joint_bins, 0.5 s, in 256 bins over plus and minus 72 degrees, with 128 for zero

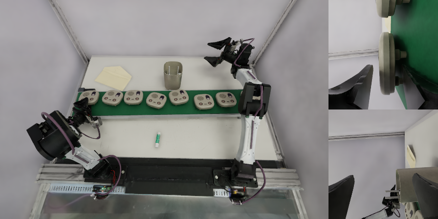R joints -4 147 120 25 -57 90, 637 -193 195, 61 79 -2, -4 0 -100, 88. L joints 48 93 21 46 68 107, 324 445 94, 89 -39 -22, -25 -3 -97, 46. Camera -124 11 844, 50 3 -87, 5 -100 -1

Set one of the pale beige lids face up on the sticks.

128 128 128 128 128 128 255 128 128 128 128 128 128 131
